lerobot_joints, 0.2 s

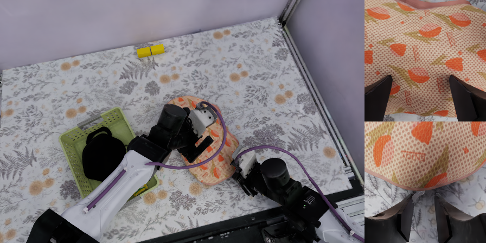R joints 25 52 10 -3 -8 -9, 199 -193 24, 58 42 -70, 60 -80 1, 30. L joints -44 118 81 -9 22 15, 332 -88 68, 20 -71 -67, -94 -34 9, 76. Camera 149 -3 772, 33 -8 -94, -24 -97 0
{"right_j1.pos": 24.7, "right_j2.pos": 52.3, "right_j3.pos": 10.3, "right_j4.pos": -3.0, "right_j5.pos": -8.2, "right_j6.pos": -8.9, "right_grip.pos": 34, "left_j1.pos": -43.7, "left_j2.pos": 118.4, "left_j3.pos": 80.7, "left_j4.pos": -9.2, "left_j5.pos": 22.4, "left_j6.pos": 14.9, "left_grip.pos": 87}

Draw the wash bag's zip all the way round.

{"right_j1.pos": 12.5, "right_j2.pos": 59.7, "right_j3.pos": 13.5, "right_j4.pos": -1.9, "right_j5.pos": -30.4, "right_j6.pos": -29.8, "right_grip.pos": 34, "left_j1.pos": -43.6, "left_j2.pos": 119.8, "left_j3.pos": 79.9, "left_j4.pos": -12.6, "left_j5.pos": 21.9, "left_j6.pos": 14.9, "left_grip.pos": 87}
